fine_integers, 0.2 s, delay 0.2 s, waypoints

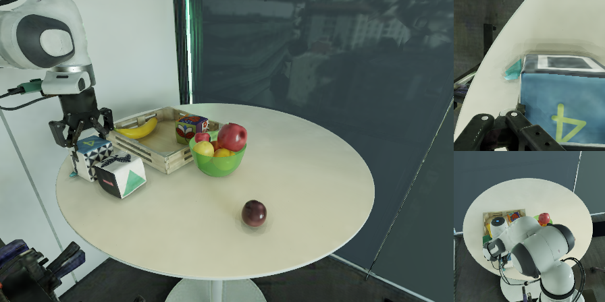R 427 189 62, -2 0 -100, 100 3 -2, 71. Camera 156 -412 387, 73 48 -49, 56 -83 3
42695,18871,6151,-21822,-22466,238,7131

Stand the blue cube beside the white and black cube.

42478,18961,6015,-22015,-22347,51,3101
